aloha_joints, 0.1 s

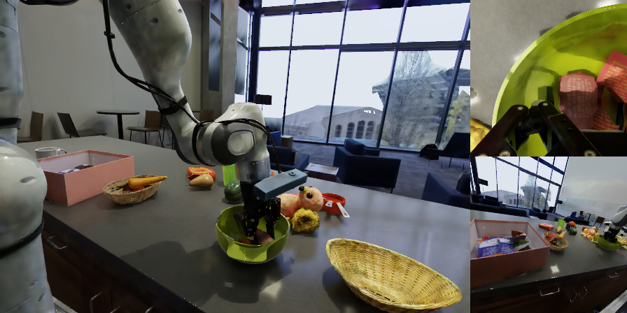R joints -11 4 -26 -145 -16 155 -84, 386 -306 39, 3 -20 -98, -87 47 -12, 55. Camera -127 -444 382, 89 39 -23, 41 -91 4
[-0.188, 0.067, -0.449, -2.534, -0.272, 2.713, -1.463, 0.63]

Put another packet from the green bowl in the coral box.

[-0.188, 0.067, -0.450, -2.534, -0.272, 2.713, -1.463, 0.55]
